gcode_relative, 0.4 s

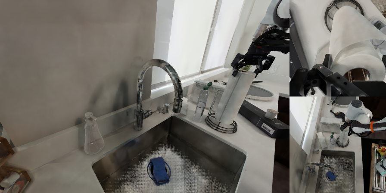R 465 -217 304, 16 -13 -98, 64 76 0, 86. Camera 271 487 434, 75 -52 -42, -55 -83 5

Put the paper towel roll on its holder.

G91 G1 X-1.1 Y-0.1 Z0.0 A-0.1 B-0.2 C0.0 S88.2
